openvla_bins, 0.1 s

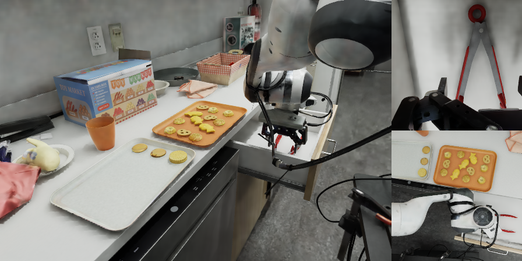R 310 66 929, 8 86 50, -83 -22 51, 88. Camera 577, -5 -89 -46

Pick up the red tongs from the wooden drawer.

128 132 130 127 128 127 255
